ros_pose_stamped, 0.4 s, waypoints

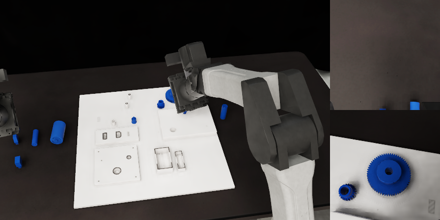R 521 -157 35, 63 11 -77, 18 -98 0, 32. L 485 310 65, 71 9 -70, 12 -99 0, 26. Camera -121 10 706, 69 -12 -71, -16 -99 0
right_pose: {position: {x: 0.5206, y: -0.1567, z: 0.0351}, orientation: {x: -0.937, y: -0.087, z: -0.337, w: 0.030}}
right_gripper: {position: 0.0322}
left_pose: {position: {x: 0.4854, y: 0.3098, z: 0.0646}, orientation: {x: -0.920, y: -0.057, z: -0.387, w: 0.024}}
left_gripper: {position: 0.0264}

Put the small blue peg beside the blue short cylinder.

right_pose: {position: {x: 0.5226, y: -0.1576, z: 0.0370}, orientation: {x: -0.936, y: -0.082, z: -0.342, w: 0.031}}
left_pose: {position: {x: 0.4823, y: 0.3095, z: 0.0745}, orientation: {x: -0.919, y: -0.057, z: -0.389, w: 0.024}}
left_gripper: {position: 0.0259}
